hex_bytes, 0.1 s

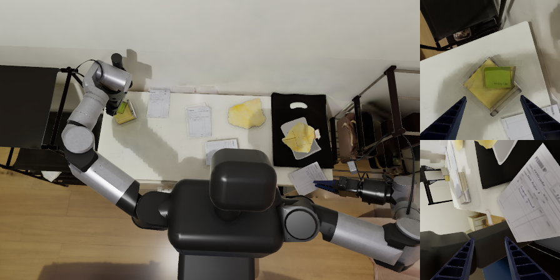R 441 1109 163, -83 48 29, 45 88 -16, 44. L -371 1092 493, -24 97 9, 34 0 94, 79. Camera 1189, 1 96 30, 100 -1 0

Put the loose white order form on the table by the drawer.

7BE82F7DF80382E81392B80080080080080080038C
